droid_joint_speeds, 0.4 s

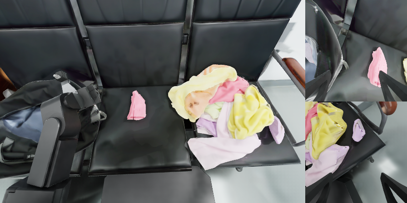R joints 48 14 -50 -112 -54 8 45, 218 -503 234, 65 -20 -73, -49 -85 -20, 82. L joints -2 -15 -3 113 22 31 -66, 507 281 242, 65 2 -76, 31 -92 25, 83. Torso joints 140. Base. Camera 219 24 695, 51 0 -86, 0 -100 0

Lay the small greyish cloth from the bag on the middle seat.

[0.00, 0.00, 0.00, 0.00, 0.00, 0.00, 0.00, 0.16, -0.18, -0.18, 0.86, 0.00, 0.81, 0.05, -0.09, 0.16, 0.000, 0.000, 0.000, 0.000]
